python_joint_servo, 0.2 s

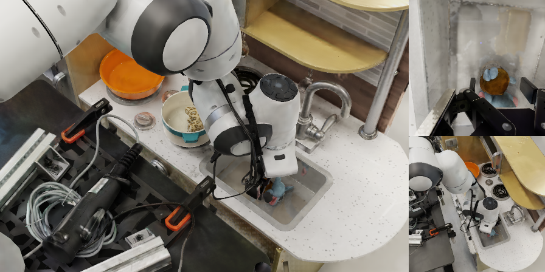R joints -2 79 -4 -88 23 169 55, 589 -84 -46, 6 2 -100, 99 15 6, 70. Camera -21 -481 1035, 44 43 -79, 70 -71 0
arm.servo_j([-0.043, 1.379, -0.063, -1.527, 0.410, 2.942, 0.964])
arm.gripper.move(0.070)

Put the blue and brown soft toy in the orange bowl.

arm.servo_j([-0.047, 1.383, -0.060, -1.526, 0.411, 2.950, 0.944])
